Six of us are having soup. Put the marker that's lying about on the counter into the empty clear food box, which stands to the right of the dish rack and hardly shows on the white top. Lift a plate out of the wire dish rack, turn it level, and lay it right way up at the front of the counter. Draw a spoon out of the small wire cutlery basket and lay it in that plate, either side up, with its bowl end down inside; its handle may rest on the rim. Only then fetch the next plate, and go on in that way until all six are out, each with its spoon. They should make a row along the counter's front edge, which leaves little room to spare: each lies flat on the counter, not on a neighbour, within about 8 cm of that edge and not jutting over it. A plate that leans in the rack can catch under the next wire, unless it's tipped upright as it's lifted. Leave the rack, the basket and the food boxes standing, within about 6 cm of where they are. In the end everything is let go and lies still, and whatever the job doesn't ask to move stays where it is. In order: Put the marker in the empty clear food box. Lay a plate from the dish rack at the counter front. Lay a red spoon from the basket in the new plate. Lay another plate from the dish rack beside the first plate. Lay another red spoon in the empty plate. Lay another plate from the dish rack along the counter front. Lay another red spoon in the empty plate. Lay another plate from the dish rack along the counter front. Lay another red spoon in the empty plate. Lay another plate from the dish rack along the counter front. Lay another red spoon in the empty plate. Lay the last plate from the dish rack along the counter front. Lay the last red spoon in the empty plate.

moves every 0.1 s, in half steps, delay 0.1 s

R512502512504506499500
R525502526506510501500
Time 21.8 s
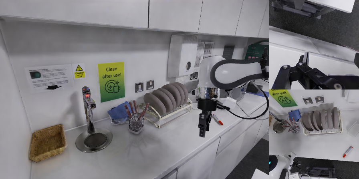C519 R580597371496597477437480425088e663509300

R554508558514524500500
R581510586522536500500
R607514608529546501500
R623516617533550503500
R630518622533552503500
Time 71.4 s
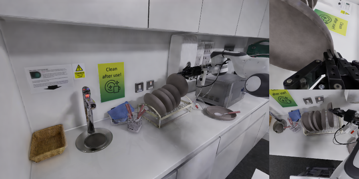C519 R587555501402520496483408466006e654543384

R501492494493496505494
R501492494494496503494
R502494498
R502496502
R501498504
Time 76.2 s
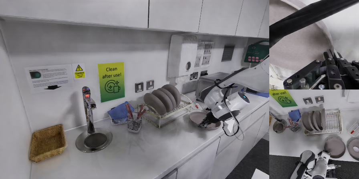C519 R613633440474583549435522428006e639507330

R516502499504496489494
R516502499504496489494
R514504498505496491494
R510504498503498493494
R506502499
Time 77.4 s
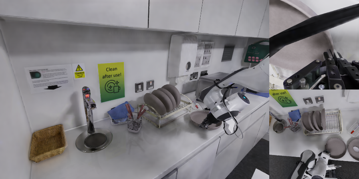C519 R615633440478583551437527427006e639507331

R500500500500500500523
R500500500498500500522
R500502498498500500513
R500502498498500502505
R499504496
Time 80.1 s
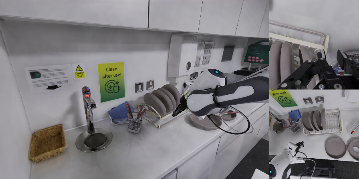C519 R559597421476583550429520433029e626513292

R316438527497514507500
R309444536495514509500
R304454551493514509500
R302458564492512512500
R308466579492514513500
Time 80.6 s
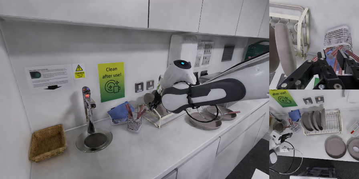C519 R526589424479583552422518440029e611516300

R316472590492514513500
R351492590496512511500
R378516585497510507500
R413540571500508502500
R433550558
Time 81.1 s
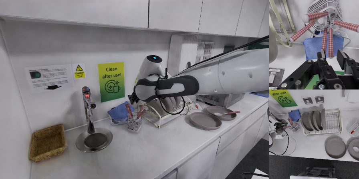C519 R500587437476584549417509444029e595525316

R452534539
R464514524
R472496513
R475486506
R478484504
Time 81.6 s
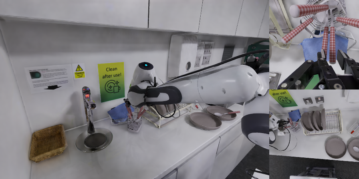C519 R496594443479583551416512447029e586533321

R481486505
R485490505
R490496504
R494500503
hold
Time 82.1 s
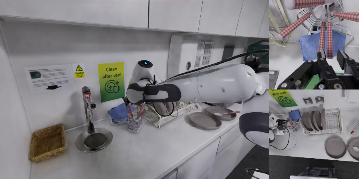C519 R493592443477583550416509446029e586533322

hold
hold
hold
hold
hold
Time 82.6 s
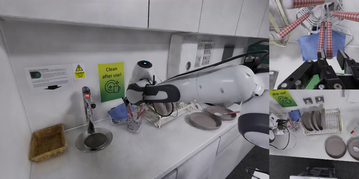C519 R493593443477583550416509446029e586533321

hold
R510494488501506506500
R519490479500512512500
R541480453501526528500
R561474429501538542500
R585476405500550559500
R605486389495558568500
R620506391494562574500
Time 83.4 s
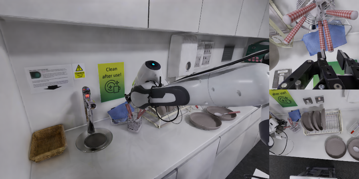C519 R498586437471576559407492464029e590530310

R627522402492564574500
R625536422495562568500
R620542441496558563500
R595542474500548547500
R573542498503536532500
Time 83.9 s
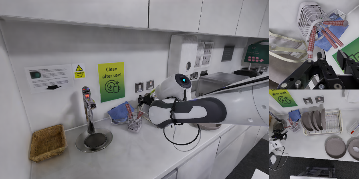C519 R514587422462564567414449500029e601525290

R544540521505524517500
R522542533504514510500
R513534528503510504500
R509522519503506504500
R505508507
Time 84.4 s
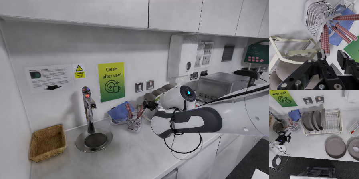C519 R520593425465560572419442510029e600526290

R504504499
R504506497
R506506497
R506508497
R508508499
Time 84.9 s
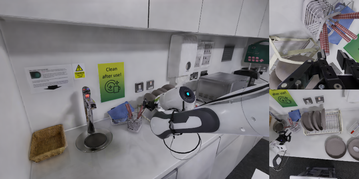C519 R519593425465558573420440510029e599527291

R508508499
R506506499
R504502497
hold
hold
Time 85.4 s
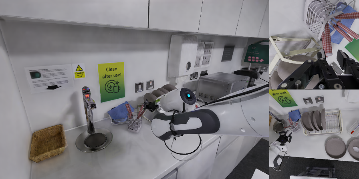C519 R520594425466558574421440510029e599526291

hold
hold
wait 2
R492510512
R486520525
R477534546
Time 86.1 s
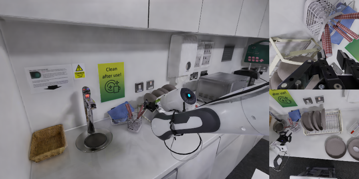C519 R520595425465558573421440510029e599526293

R470540566
R471532568
R471522560
R478510540
R481502521
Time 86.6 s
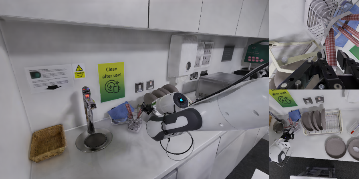C519 R517602434466558574421440511029e593528302

R486500511
R489500506
R493502505500496498471
R495502507500498498471
R497502509500498498474
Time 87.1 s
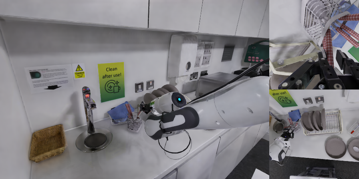C519 R515602435465558574421439510021e593528304

R499502506500498498483
R500486510499498492486
R502470514498500486486
R504442522496500474486
R505418530498502466490
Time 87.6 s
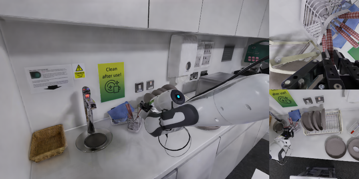C519 R515600437466560572419442510014e593528305

R502400534501504459490
R502390536505506455490
R499378529506508463490
R499368520507508470490
R498384511507510481490
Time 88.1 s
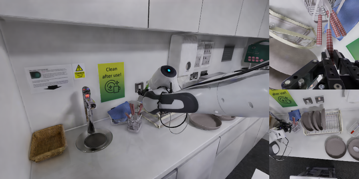C519 R516582444478569569408463508014e591530301

R498402502506510489490
R497440496505510493490
R499468492505510495490
R498486490503510495490
R500492490504510497490
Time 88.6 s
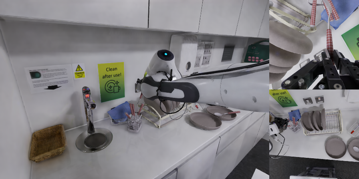C519 R516569446481569570406467507014e590531301

R501490492504510497490
R501490492504510497490
R499490492504510497490
R499494492504506497490
R499498494
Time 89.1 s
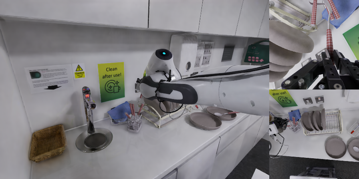C519 R516568445484569571406468510014e589532300

R501500496
R501500496
hold
hold
hold
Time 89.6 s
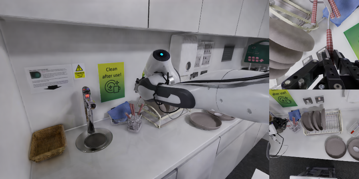C519 R516567445487568573406469511014e587535299

R499504496
R499504496
R499504496
R499504496
R500504498
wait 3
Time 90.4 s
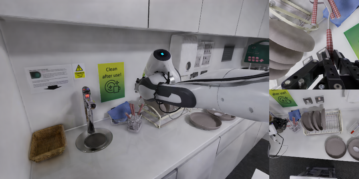C519 R516567445486568572406469512014e588534299

hold
hold
hold
hold
hold
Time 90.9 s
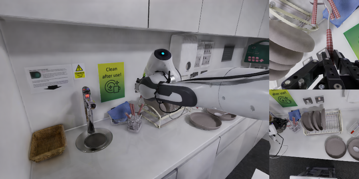C519 R516568444486569571406468511014e588534299

hold
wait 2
R502480500
R504460497
R515430491495510509490
R524408484489520518490
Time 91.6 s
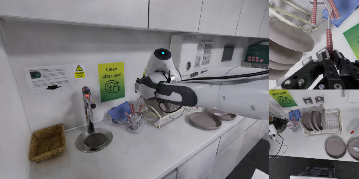C519 R516566444485568572406468511014e589533299

R559418478478532528490
R587436475472542537490
R622466476465550544490
R646488476462556551490
R662512475460558553490
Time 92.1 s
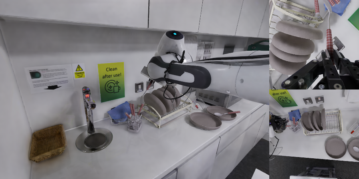C519 R531554443487575565417455534014e594528297

R668526474461558555490
R666540476460558553490
R664548476462558553490
R661556479464558551490
R659560481466556550490
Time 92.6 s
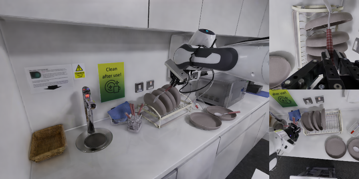C519 R564560443482584551451447569014e603522294

R657564482467554548490
R656566484469554546490
R652570487469552546490
R648574489471550545490
R645576494471550545490
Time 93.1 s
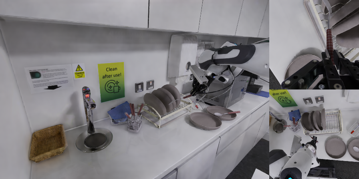C519 R596576442473587540489456589014e610517297

R646578498471550543490
R647578506472548541490
R648580510474548541490
R647582516476548540490
R647584520476546538490
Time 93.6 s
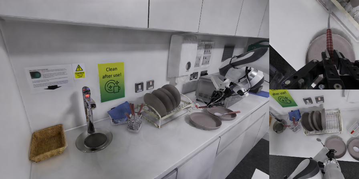C519 R625597441461586532523475594014e621511308

R646586526478544538490
R647586530480542536490
R619580531485536529490
R592572531490528522490
R558556531496516513490
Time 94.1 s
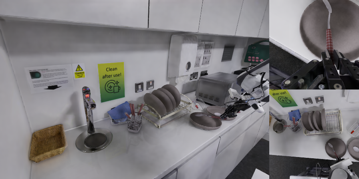C519 R650618441451582530548497588014e639507326

R535540529499510506490
R523522527502508502490
R518510523504506497490
R516496522504506497490
R515496516503506495490
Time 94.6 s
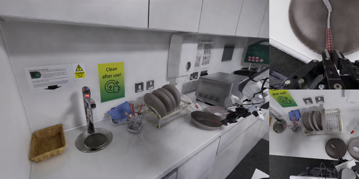C519 R654628443447580529551502586014e650508334

R515496516503506495490
R515496516503506495490
R515496516504508497490
R514496514504508497490
R514496514502508498490
R516496513502506498490
R516496513502506498490
R516496511502506498490
R514494512502506498490
R514494512502506498490
R514494512502506498490
R514494512502506498490
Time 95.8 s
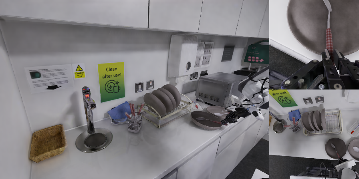C519 R654628444448580530551501586014e650508334

R514494510502506498490
R509494507
R509494505
R505494503
R502494502
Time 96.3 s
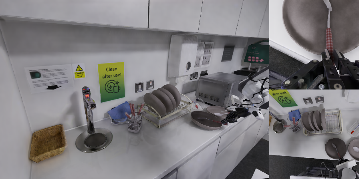C519 R656628445449580532553500585014e650508335

R500494500
R498494500
R498494500
R498494500
R498494500
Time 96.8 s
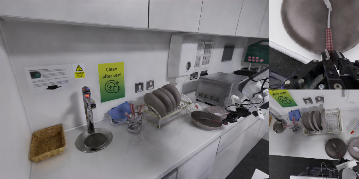C519 R656628445450580532553500585014e650508335

R498496498
R498496498
R497498496
R497498496
R499498496500500500514
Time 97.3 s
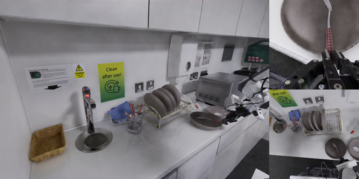C519 R656628445450580532554500584014e650508335

R499498496500500500513
R499498496500500500513
R499498496500500500506
R499498496
R499498496
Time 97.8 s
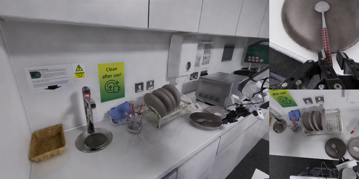C519 R656628445450580532554500584027e650508335

R499498496
R497498496
R497498496
R497498496
R499498496
R503478495
R507460493
R513426494514488502500
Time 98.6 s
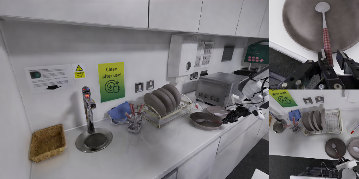C519 R656627445449580532554500584027e649508333

R515400495529478501500
R500394522549464500500
R481400546565456499500
R457410572575448500509
R444420587581442501509
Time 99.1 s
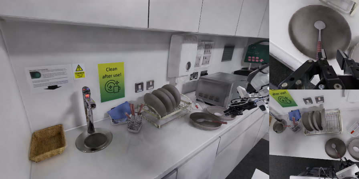C519 R655609447443571542540480589029e644507327

R437428596585440500506
R436434604587438502500
R435442608587438502500
R435448610588438504500
R431454611588438504500
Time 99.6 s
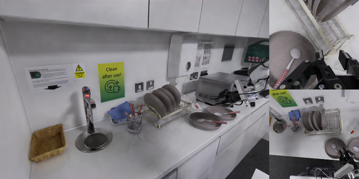C519 R640592460425546548508434575037e648507331

R427458612590438505500
R422464613590438505500
R418468613590440507500
R409474613590440507500
R405480609590440507500
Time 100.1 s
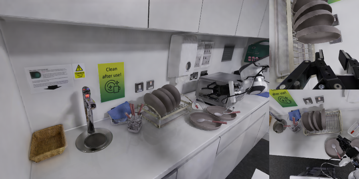C519 R622581475408522533487405528037e660514348

R400488604588440505500
R399494602588440505500
R402502593580446505500
R407510585570454507500
R424520567548470506500
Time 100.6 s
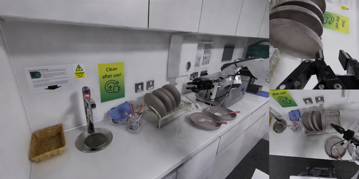C519 R599574487401510505489404473037e666529369

R442524552532484507500
R476524538519494505500
R503522530512498502500
R519520527508500501500
R524520524508502501500
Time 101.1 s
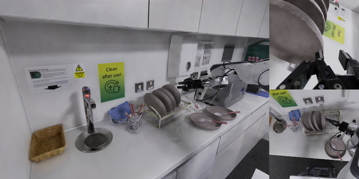C519 R586575491400507495495409459037e663539380

R522522523506502501500
R520524521
R517520519
R513514514
R508506509
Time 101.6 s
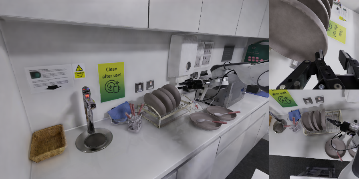C519 R588577493400508496495410457037e664541381

hold
R496496501
R495496497
R495498497
hold
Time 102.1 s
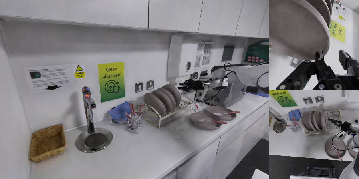C519 R589577495400506496496410456037e665543382

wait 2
R483502497
R469504495
R444504493
R427506490
R431504489
R444502491
